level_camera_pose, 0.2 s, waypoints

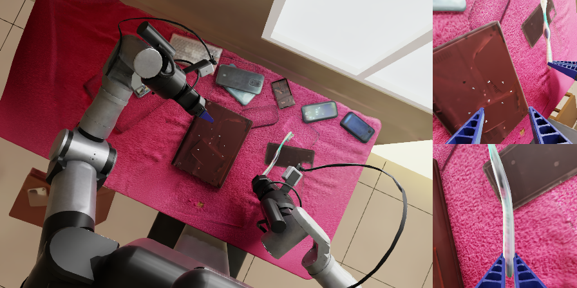R 139 1026 -56, -6 89 45, 74 34 -58, 10. L -32 925 129, 57 74 -35, 50 -65 -57, 48. Camera 1075, -1 100 5, 100 1 0
R535756236494589545574534442010 L492731282557574465550435443048

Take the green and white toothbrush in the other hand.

R527754238475579557564557449000 L504739270561571464552431450031
